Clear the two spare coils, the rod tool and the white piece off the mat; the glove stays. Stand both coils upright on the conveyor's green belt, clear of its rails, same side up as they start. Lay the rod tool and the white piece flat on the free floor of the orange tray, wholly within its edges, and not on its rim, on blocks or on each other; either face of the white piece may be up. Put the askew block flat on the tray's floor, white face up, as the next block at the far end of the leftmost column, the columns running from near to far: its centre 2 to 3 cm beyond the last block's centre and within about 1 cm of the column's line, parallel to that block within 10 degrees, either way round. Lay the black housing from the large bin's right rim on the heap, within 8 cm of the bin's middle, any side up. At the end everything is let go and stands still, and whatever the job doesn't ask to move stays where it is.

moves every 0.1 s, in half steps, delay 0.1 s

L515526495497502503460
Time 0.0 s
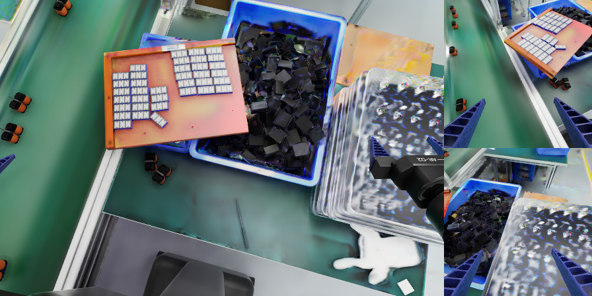C575 R588628289500559580600499501104e588629189 L397629288548559565580500440103e369588178

L528554490493506504460
L551588481487508505464
L562608476485510507484
L575616470483510508494e482490532
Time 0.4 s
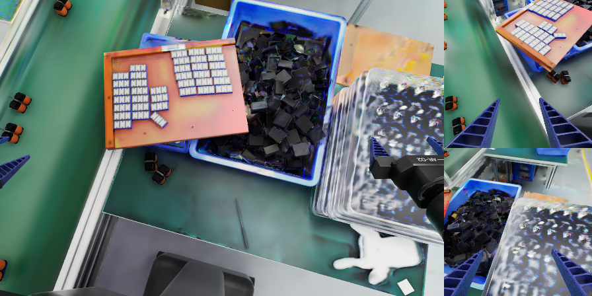C575 R588628289500559580600499501104e588629189 L403643286547565560578500438057e368587180

L577616469485508507500
L585612467487508507500
L587610467485504505500
L593602468487502505500
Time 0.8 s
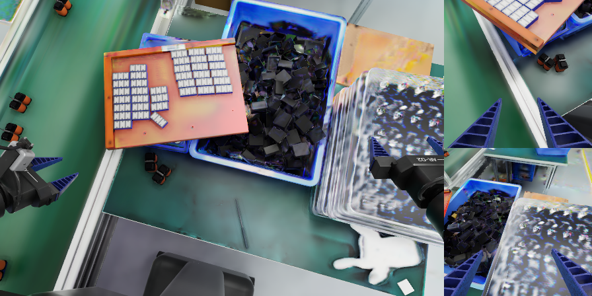C575 R588628289500559580600499501104e588629189 L417667281544574551576499435054e364588189

L598602469491500504500
L612594470492492502500e557682488
L620584468494484499500
L623558480494470499500
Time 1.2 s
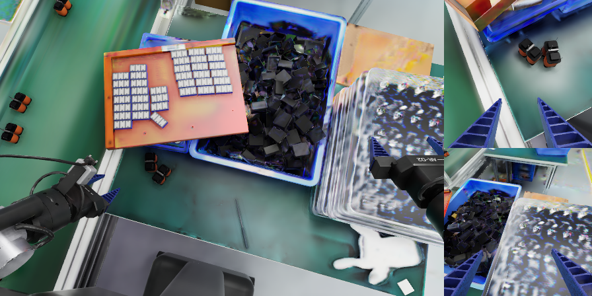C575 R588628289500559580600499501104e588629189 L435688274537579548579499439054e371615192

L616542489492458502500
L593506505496458501500
L561486509496462501500
L534478513496472501500
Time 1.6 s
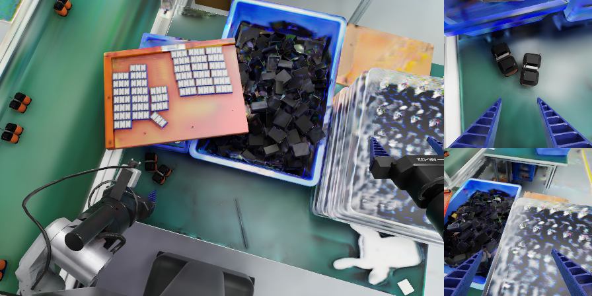C575 R588628289500559580600499501104e588629189 L453695273519582553594500465054e399643187

L523480511498480498500e533528538
L510488508500490500500e500512531
L507494505
hold
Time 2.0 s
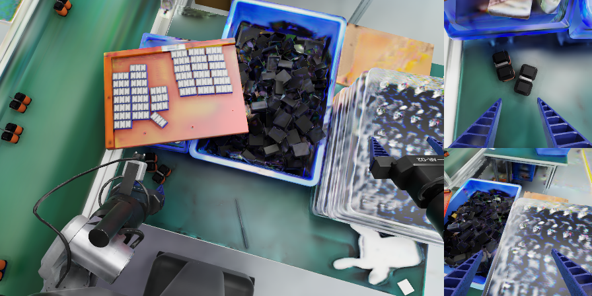C575 R588628289500559580600499501104e588629189 L457692275512583554597500478054e408648191

hold
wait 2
L509524506
L517548515500496498500
L516544515e488506529
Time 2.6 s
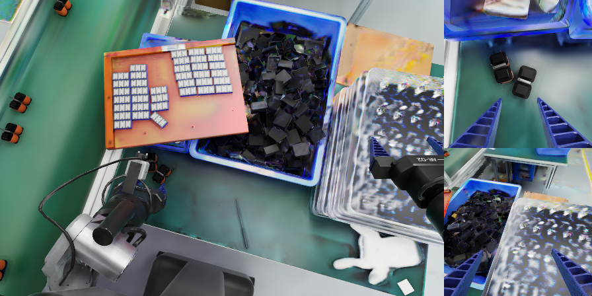C575 R588628289500559580600499501104e588629189 L458695276512583554597500478054e409649192

L511530514e478504540
L509516514
L513510512
L510504508
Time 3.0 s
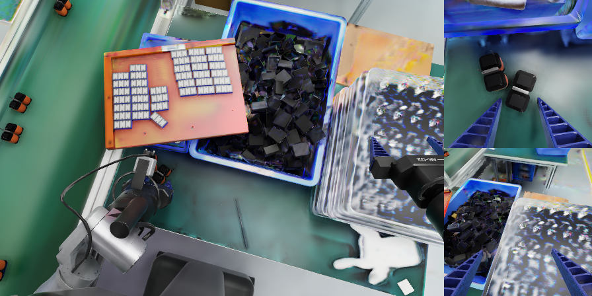C575 R588628289500559580600499501104e588629189 L460701279512583554598500479054e407650197

L505502503e491500514
Le488498511
hold
hold
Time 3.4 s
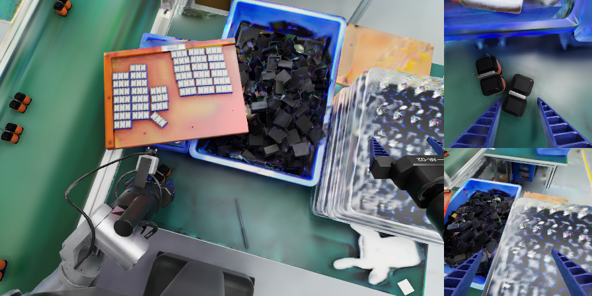C575 R588628289500559580600499501104e588629189 L461701280512583554598499479054e407650199

hold
L500500498500500500460
L500500500500500500460
L500500500500500500460
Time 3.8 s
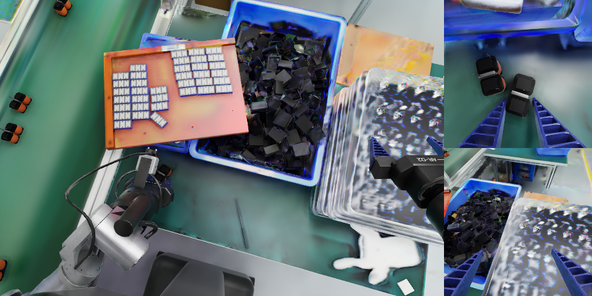C575 R588628289500559580600499501104e588629189 L461701280512583554598500479037e407650199

L500500500500500500466
L500500500500500500466
L500500500500500500466
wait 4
L503484493500512500490
L504466489500522500490
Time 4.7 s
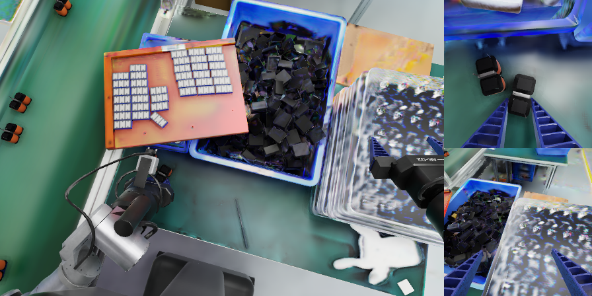C575 R588628289500559580600499501104e588629189 L462701279513583554597499477034e406650200

L505466487502536500490
L507474484504546499490
L504484481502550502490
L504490479502550502490
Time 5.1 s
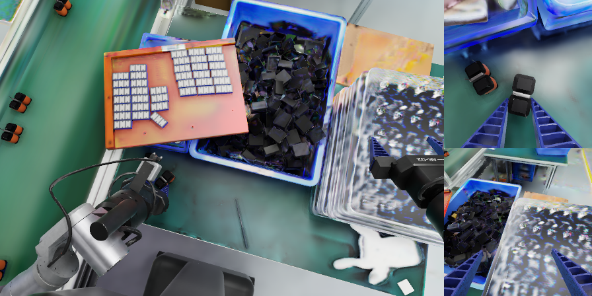C575 R588628289500559580600499501104e588629189 L464696275528584547587499450034e394645204

L488488482504550499490
L472486484502550500490
L422484498500530502490
L386480512502508502490
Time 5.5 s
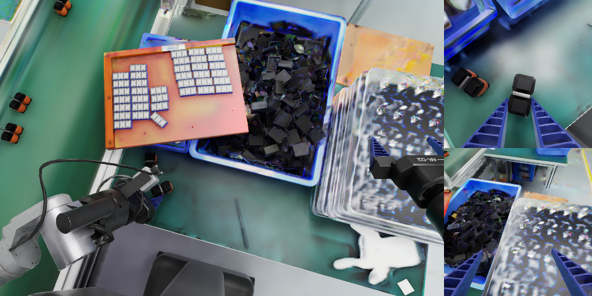C575 R588628289500559580600499501104e588629189 L460694270544583534563498423034e377632210

L373484529502488502490e440398460
L376488541500474502490e468424454
L380492562502464502490
L389496573502460502490
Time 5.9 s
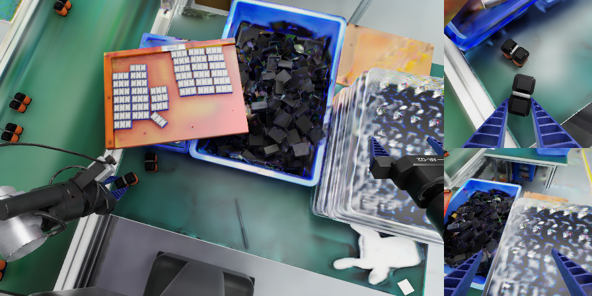C575 R588628289500559580600499501104e588629189 L436691276540583539571499429034e365613205

L399498583500456502490
L405500592500454502490
L416506596502456502490
L422514594502458502490
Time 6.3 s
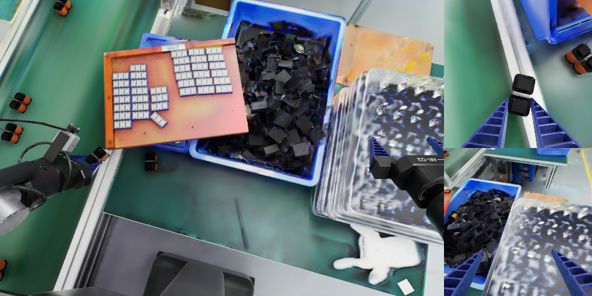C575 R588628289500559580600499501104e588629189 L415691293525584549589499455034e365614206

L440526574502466500490e526552525
L454536555502474500490e528550518
L476536530500486500490
L489526517502494500490
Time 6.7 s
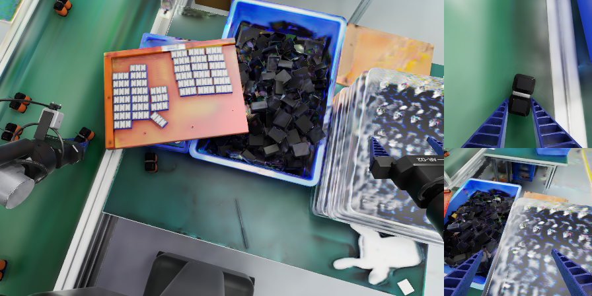C575 R588628289500559580600499501104e588629189 L403697307513583554597500477034e370623211

L497520507
L498516502
L500506502
hold
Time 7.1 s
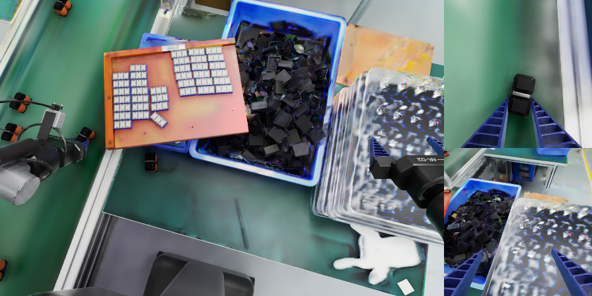C575 R588628289500559580600499501104e588629189 L402701308512583554598500478034e371625212

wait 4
L500498502500500500525
L500498502500500500525
L497472484500500500520
L491448465
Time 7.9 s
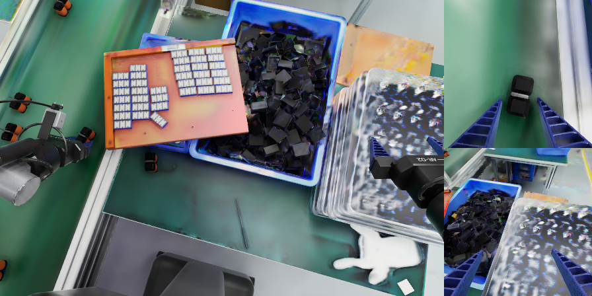C575 R588628289500559580600499501104e588629189 L403700308513583555598499478055e371624211

L490436453
L495434446
L536460441504498499500
L574486437507496496500
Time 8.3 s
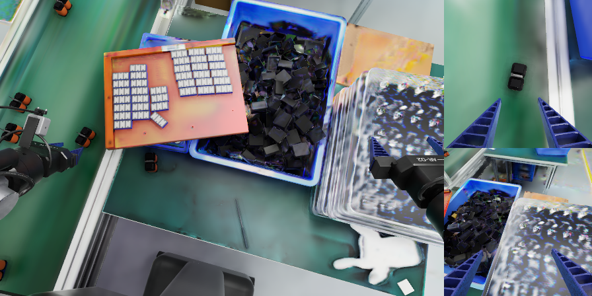C575 R588628289500559580600499501104e588629189 L403687299512582556598500479056e368618202

L613510435510504492500
L624518441515510493500e573560423
L631526443516516490500e583554421
L630526450518518490500
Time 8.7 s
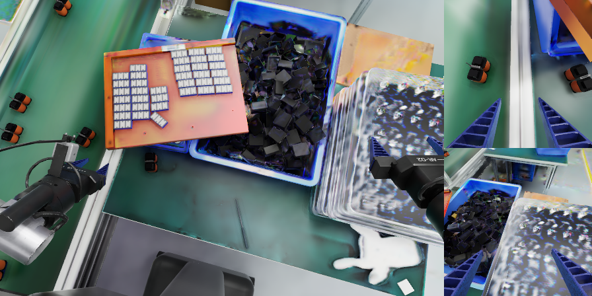C575 R588628289500559580600499501104e588629189 L424688288517575564597500474056e380627188

L612528460517508492500
L600528468515498493500
L573522478511492496500
L552518485508490498500
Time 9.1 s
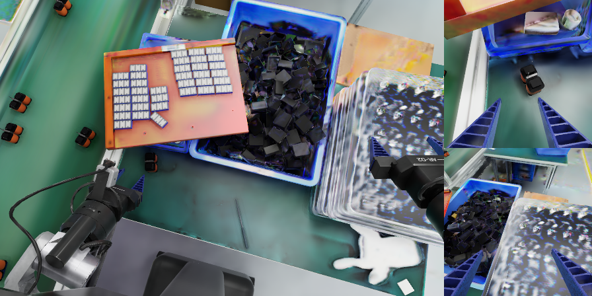C575 R588628289500559580600499501104e588629189 L446692282523564573596500471056e399634174

L525512491504494499500
L509508492
L499506496
L499504496
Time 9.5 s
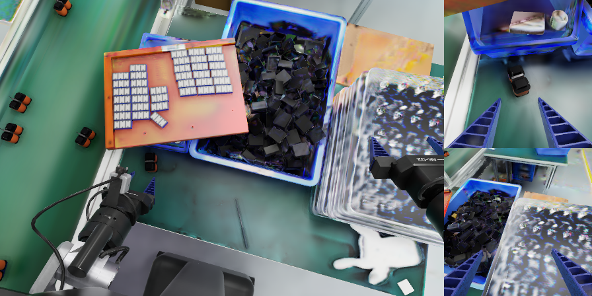C575 R588628289500559580600499501104e588629189 L451694281520562576597500474056e409636170

L499504496
L499502496
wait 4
L505512522500496500500
L509524543500492500500
L510524555500492498500
L509522553e491538561
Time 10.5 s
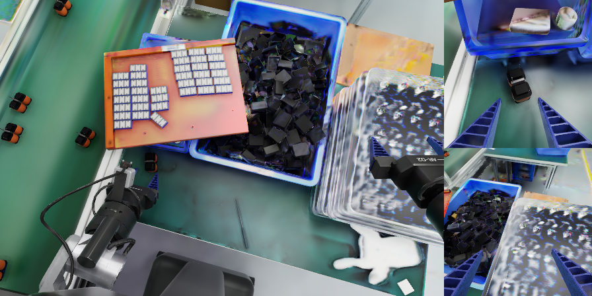C575 R588628289500559580600499501104e588629189 L452697286518562576597500477056e412640173

L507516543e475528556
L507512531
L505506515
L499502506
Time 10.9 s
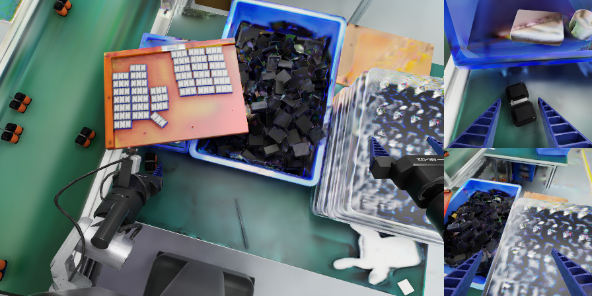C575 R588628289500559580600499501104e588629189 L453700293518562576598499478056e410645182

hold
hold
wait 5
L500500500500498500460
L500500500500498500460
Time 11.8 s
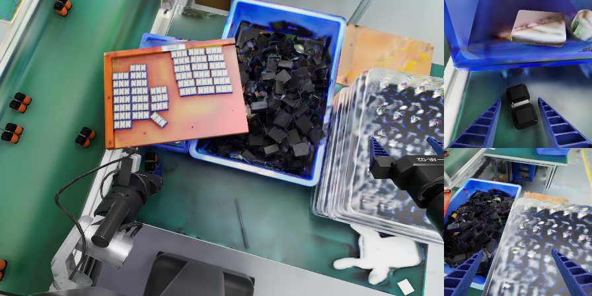C575 R588628289500559580600499501104e588629189 L453700293517562576598499479050e411645183

L502500500500500500460
L500500500500500500471
L500500500500500500471
L500500500500500500471
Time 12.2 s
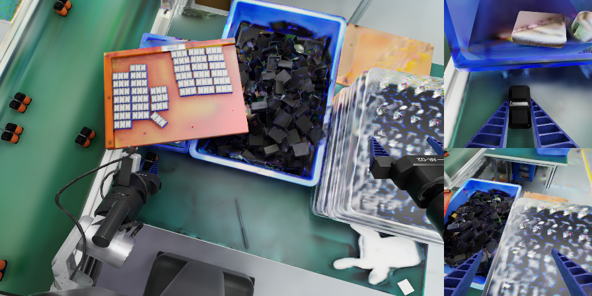C575 R588628289500559580600499501104e588629189 L453700294517562577598499479030e410645182

L483486479500498500490
L466472458500496500490
L428454462500490500490
L400438474502486500490e428444468
L391444489502484502490e434448477
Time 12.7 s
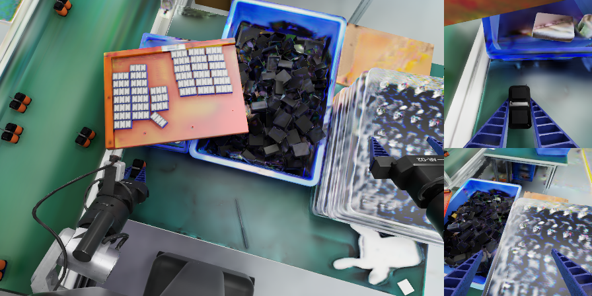C575 R588628289500559580600499501104e588629189 L443694287513562577599499484030e406639175

L403458494500484502490
L398480499500482502490
L390498503500482502490
L378514506500486502490
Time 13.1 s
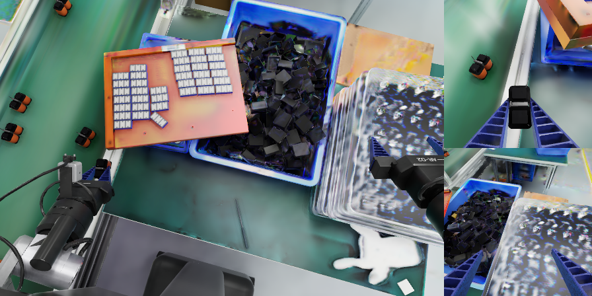C575 R588628289500559580600499501104e588629189 L422687286504562578600499496030e395629172

L373520507500488502490
L392536503501492504490
L421548503501494504490
L455546499e505512505
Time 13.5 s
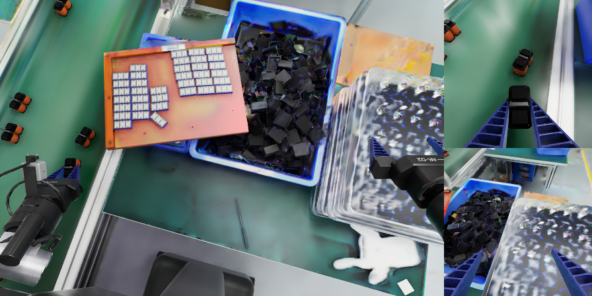C575 R588628289500559580600499501104e588629189 L399693287498562579600499504030e388624172

L480534502
L495522503
L498516502
L502508502
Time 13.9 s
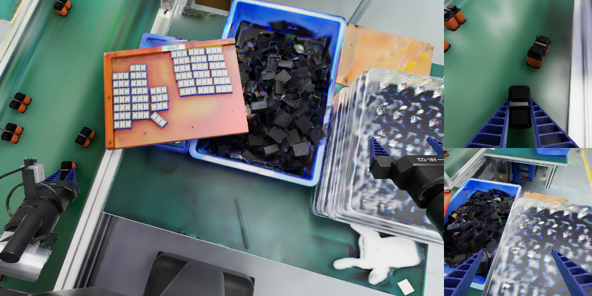C575 R588628289500559580600499501104e588629189 L395700287496562578600500505030e389626173

L504502501
L505498503
L505498503
L503498503
L502498502
hold
L502498502500500500523
L502498500500500500523
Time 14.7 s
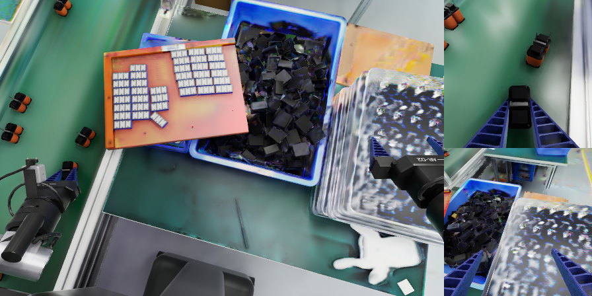C575 R588628289500559580600499501104e588629189 L395701287496562578600500505031e389626173

L500472502498500498518
L500446502495498497500
L503410516486492493500
L509392523475488487500
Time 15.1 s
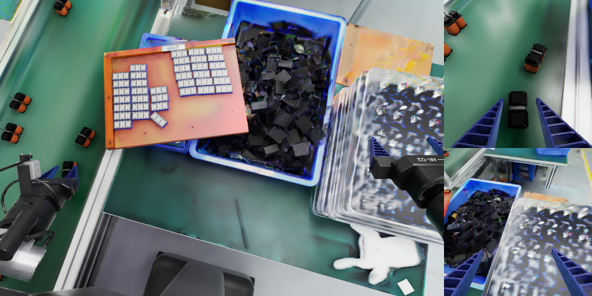C575 R588628289500559580600499501104e588629189 L395693287496565575600498507051e384622176

L521384541470488482500
L524394546464486477500e424478641
L539402549465484479500e446486669
L553412548463482481500
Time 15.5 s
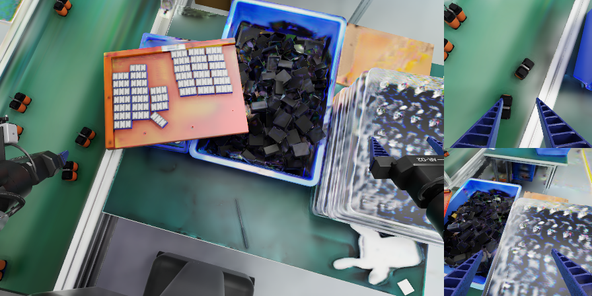C575 R588628289500559580600499501104e588629189 L401674293501584554597485521051e368615200

L575426545461484482500
L591434542461482482500
L604446535462482486500
L609456532463482488500e555434650
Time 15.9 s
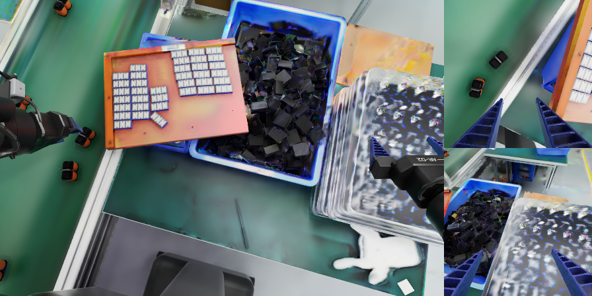C575 R588628289500559580600499501104e588629189 L418660300509596528590480540051e368607238

L615468529465480489500e573454632
L611476529470474494500
L618490526473474498500
L618498526478472501500
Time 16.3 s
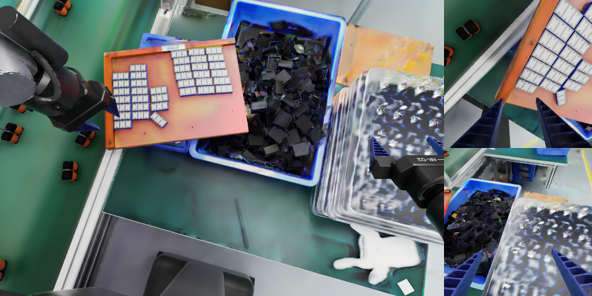C575 R588628289500559580600499501104e588629189 L442654305513599505580487559051e384601264

L598506520483474506500e595482563
L581510515488478509500e582472548
L554510513492484510500
L539508508493490508500
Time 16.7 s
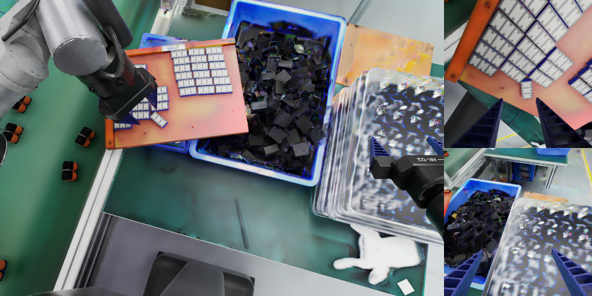C575 R588628289500559580600499501104e588629189 L462656309509599496568497573051e402601277

L515504505497492505500
Le501486504
Le494486501
L496500501
